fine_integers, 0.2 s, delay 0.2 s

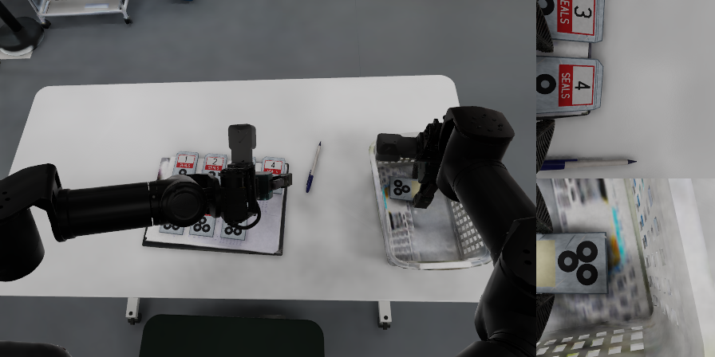R 482 -494 10, 0 0 -100, 99 -12 0, 57. L 510 -150 26, 52 -20 -83, -8 -98 19, 64. Camera 133 -214 858, 41 8 -91, 3 -100 -7
48245,-49384,1042,23541,20777,22,5739,50983,-15013,2586,28243,-411,8073,6394

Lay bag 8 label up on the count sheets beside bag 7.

48146,-49123,2132,23461,20916,291,4240,50901,-14637,3162,28258,-454,8090,6312
